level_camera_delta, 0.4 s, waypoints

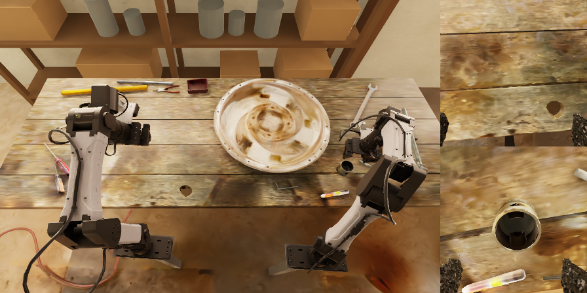R 529 816 439, -2 100 5, 97 3 -22, 75. L -277 646 422, 8 91 41, 100 -5 -7, 94. Camera 930, 0 86 51, 100 0 0

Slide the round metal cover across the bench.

R495489511504505511501 L538526534496492490491
